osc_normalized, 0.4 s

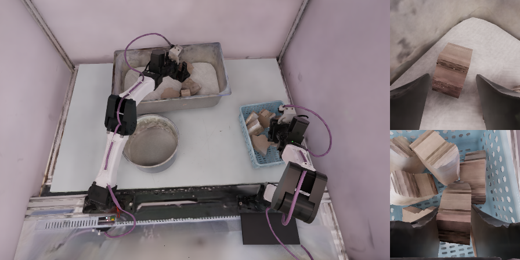R 299 -391 66, 78 -2 -62, -1 -100 2, 41. L 637 21 85, 65 -67 -37, -69 -72 8, 73. Camera -158 -29 966, 46 -1 -89, -1 -100 1

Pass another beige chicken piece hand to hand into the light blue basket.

[0.000, -0.003, -0.004, 0.007, -0.002, -0.006, -0.40, -0.001, -0.001, -0.001, 0.001, 0.001, 0.008, -0.11]
